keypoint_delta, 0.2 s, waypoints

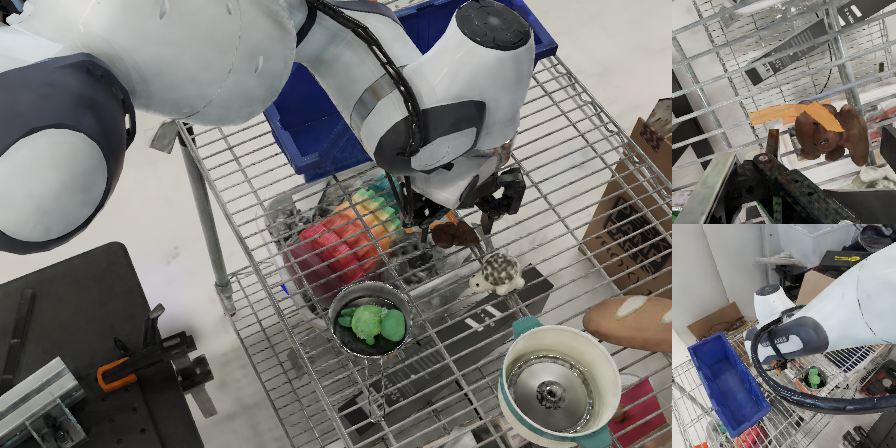R 145 879 537, 1 100 -2, 99 -1 14, 76. Camera 904, 0 85 53, 100 0 0

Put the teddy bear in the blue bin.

R504509503497498501497501504
